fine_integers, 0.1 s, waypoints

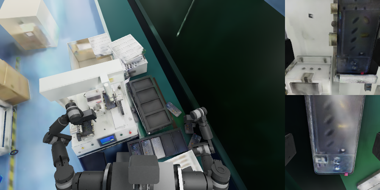R 417 -429 51, 0 0 -100, 2 100 0, 86. L 369 405 224, -2 -3 -100, -34 94 -2, 86. Camera 60 12 1284, 46 -1 -89, 0 -100 1
41704,-42937,5050,-248,-31395,8,8600,36949,40453,22431,5355,-30715,442,8600

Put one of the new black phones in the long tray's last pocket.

41992,-42849,4959,-313,-31399,6,8600,36980,40514,22414,5283,-30743,449,8599
